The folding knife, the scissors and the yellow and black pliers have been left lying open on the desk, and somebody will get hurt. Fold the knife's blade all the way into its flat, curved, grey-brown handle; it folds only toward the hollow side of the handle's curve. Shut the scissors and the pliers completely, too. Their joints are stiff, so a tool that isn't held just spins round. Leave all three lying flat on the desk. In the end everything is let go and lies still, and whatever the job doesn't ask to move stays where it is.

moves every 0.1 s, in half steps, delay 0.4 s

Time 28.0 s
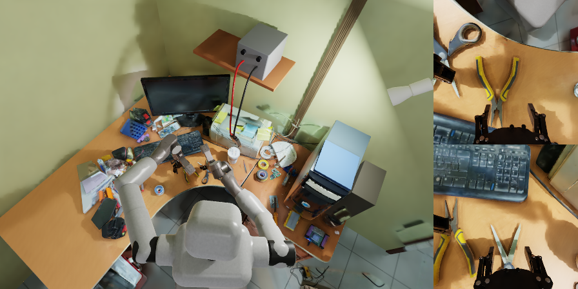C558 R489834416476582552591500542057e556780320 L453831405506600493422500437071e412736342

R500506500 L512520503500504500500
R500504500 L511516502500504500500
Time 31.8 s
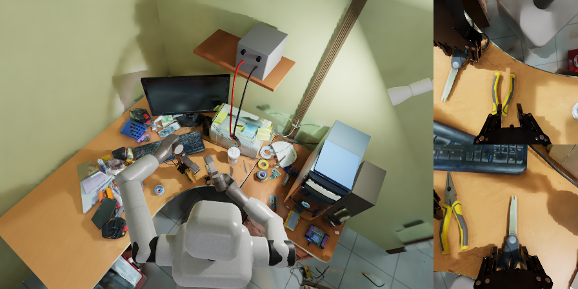C558 R495839400478582553592500539045e570783313 L460829398515598485431499427021e413730344

R504498505 L495492492497492498500
R503498502 L498492492498492496500
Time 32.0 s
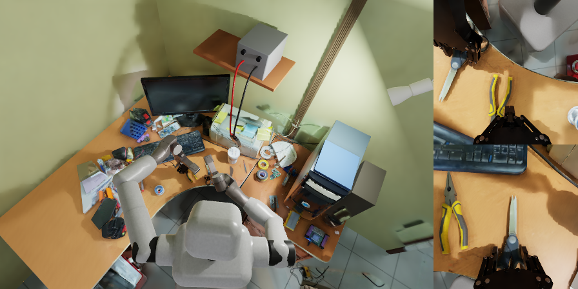C558 R495839400478582553592500539045e570783314 L460828396517597484434499425000e411729343

L501492491496492495500
L501492491496492495500
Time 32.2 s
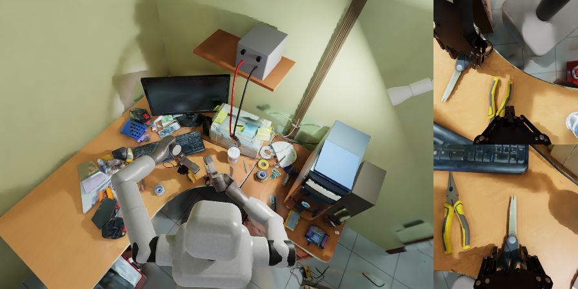C558 R494839400477582552592500539044e570783314 L461828395521596483437500423000e409728342

L502494497
hold
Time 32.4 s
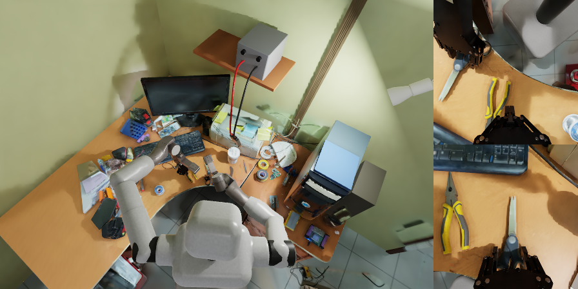C558 R495839400478582553592500539044e570783315 L460827394522596482439499421000e408727342

L502496504
L501496506
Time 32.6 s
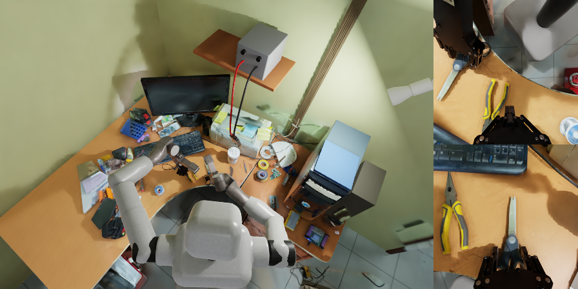C558 R495839400478582552592500539044e571783315 L461827392524595482441499419000e407727341

L500496504
L501498503e502490501
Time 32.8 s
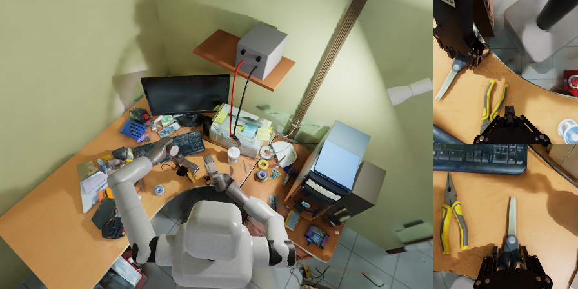C558 R495839401478582553592500539044e571782315 L460827392524595481442499419000e407727341

Le502490501
hold
hold
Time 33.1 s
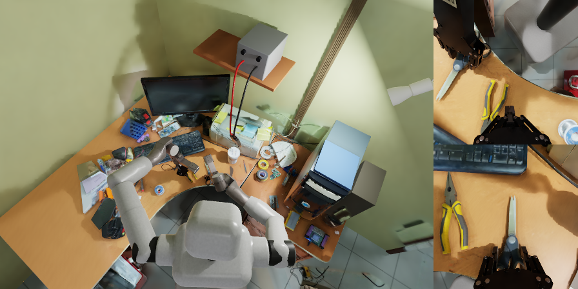C558 R495839400478582553592500539044e571782315 L461826392525595481442499418000e407726341

hold
hold
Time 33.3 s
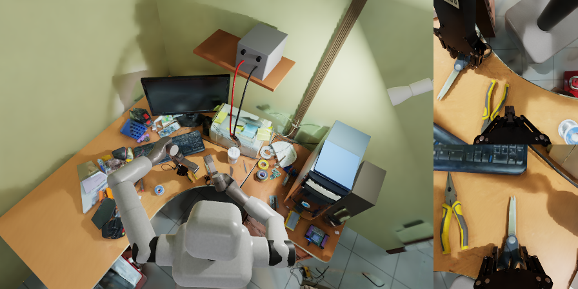C558 R495839400478582553592500539044e571782315 L461826392525595481442499418000e407726341

R499500502500500500524 L508500491495488490500
R499500502500500500524 L519500481488478481500
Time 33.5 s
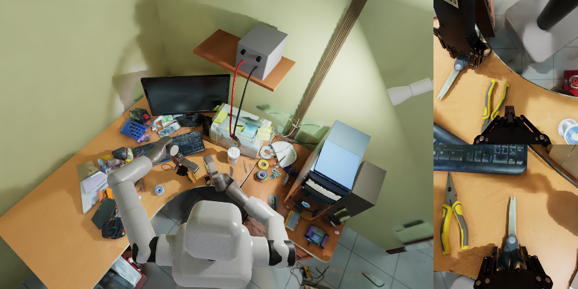C558 R495839400478582553592500539044e571782315 L461826392525595481442499418000e407726341

R499494497500500500518 L524504477487474480500
R502486494 L536506478490474479500
R504464486 L547506478491474480500
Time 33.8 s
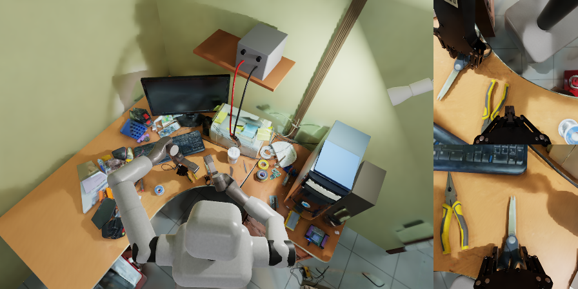C558 R495838401478582553592500539046e571782315 L461826392527595481443500418000e407726341

R509450482 L554508478492474483500
R529452485501504510460e542498486 L565508480494476484500
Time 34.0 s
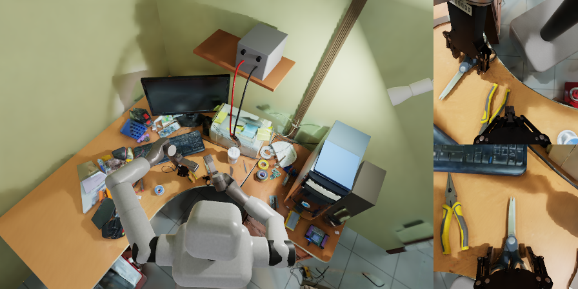C558 R495838401478582553592500539064e571782315 L464826390535592480451500413000e404727340

R552464488500510519460e564496474 L569508480495476485500
R552484497499508509460 L545506486496486491500
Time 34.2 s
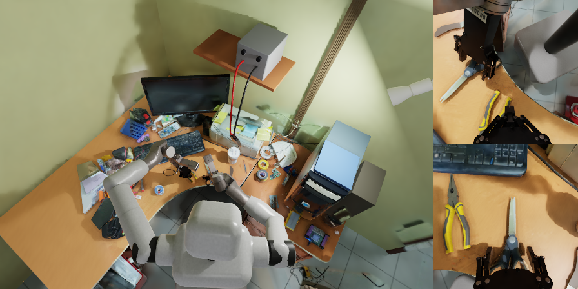C558 R495836400478582553592499539065e571782315 L468826389544588481460500408000e402729338

R544492497498508511466 L544508487497488493500
R550490496498512518478 L561508494497482493500
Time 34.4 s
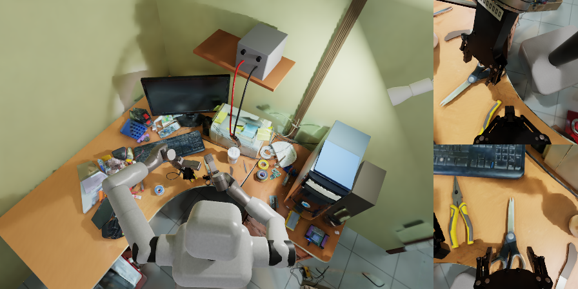C558 R496830398477582553592501539060e574783313 L474827387551585484469501405000e401731337

R555494499499512513494 L559506485497488493500
R549500501497512512500 L560508488499490494500e509528501
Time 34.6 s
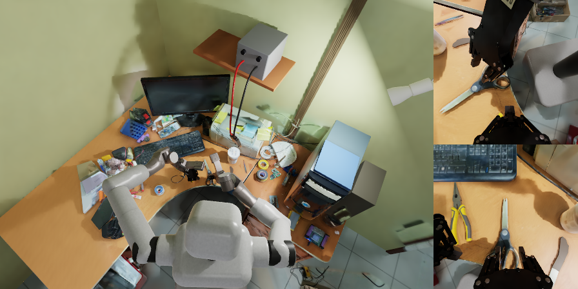C558 R501827397474580554593506536029e579782311 L480827386555582487476501403000e400732337

R552502504495516518500 L565510494499486494500e515534502
R555504507496516517500 L570508490497486493500
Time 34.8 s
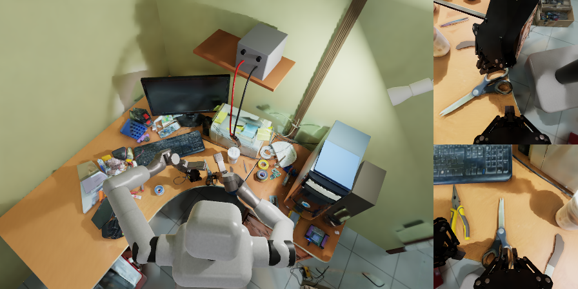C558 R505826397472579554594511533004e583782309 L484828386558581490482501402000e401734337

R550510511495514516500 L569508492499488494500
R546512513494514517500 L571510496499488497500
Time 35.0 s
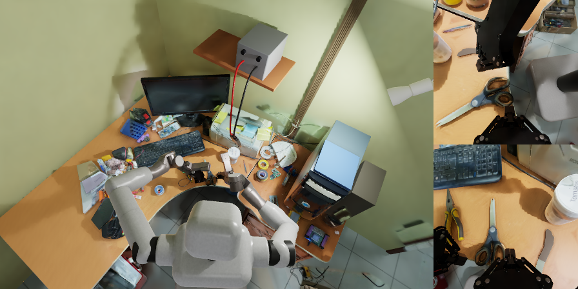C558 R510825397470578555594516529000e587782306 L490829386560580492487501401000e402736337

R550514518492516516500 L573512494498488496500
R544518521490514515500 L571512496499488497500
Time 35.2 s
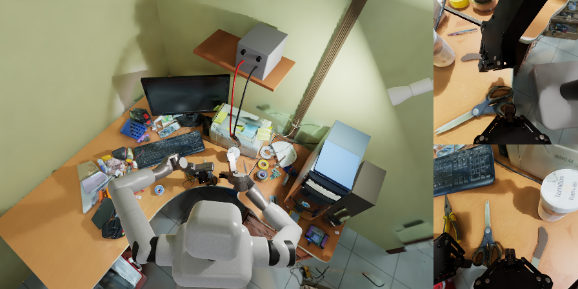C558 R515825398468577555595523523000e590782303 L497829386562579496492501400000e403739337

R538520526489512517500 L571514500498488499500
R535520527490512515500 L569510499499490497500e542540505
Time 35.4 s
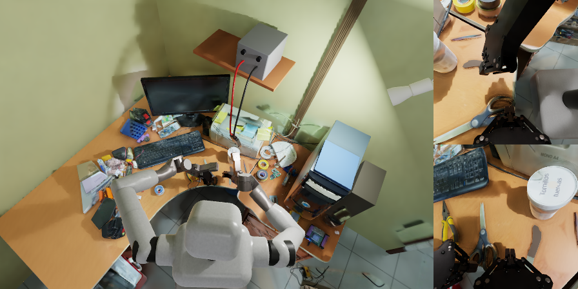C558 R519826399465576556594529519000e593781301 L504830386563578499498501400000e406741339

R528512520493510507500 L545508500499494497500e526532500
R513510517493506507500 L536508499498494499500
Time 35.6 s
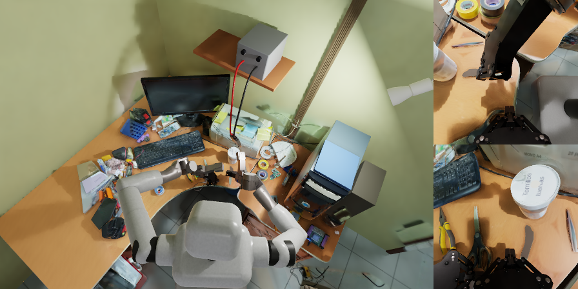C558 R523827401464575555593535513000e594781299 L511831386564577502502501400000e410743340

R504510519492502509500 L535508505499494502500
R506510520493502507500 L538506500
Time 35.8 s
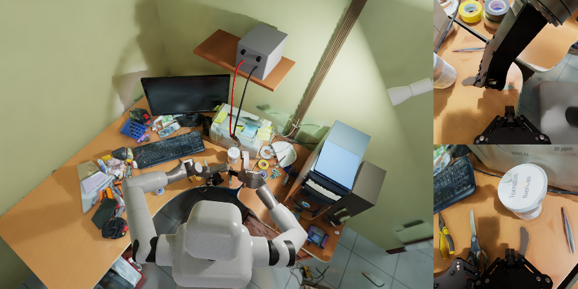C558 R527829403461575554591541508000e594781300 L518832386564577505506501400000e414746341

R504506519494504506500 L528506501498496499500
R501506513495502504500 L522506502
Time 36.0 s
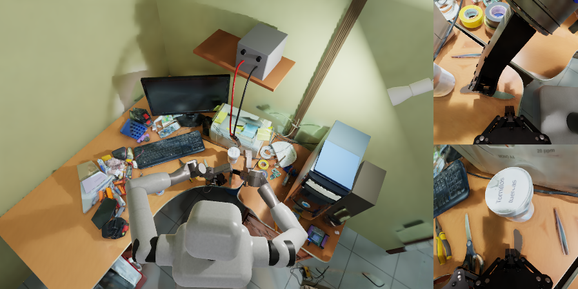C558 R529830405461575553590544504000e594780300 L522833386564576506509501400000e417749341

R501504510497502505500 L518506502500496500500
R501504510 L516504501
